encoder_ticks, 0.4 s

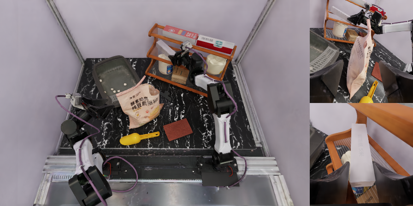R joints 13 132 94 41 -26 -1, 622 -85 192, 77 63 6, 63 -77 5, 42. L joints 30 42 13 60 70 -53, 229 246 264, 73 -66 18, -66 -63 41, 74. Camera -174 4 948, 51 2 -86, 1 -100 -2
2192,3554,3122,2518,1747,2037,42,2391,2531,2193,2727,2846,1441,74

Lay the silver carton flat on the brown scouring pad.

2192,3580,3105,2666,1735,2118,0,2391,2531,2193,2727,2846,1441,74
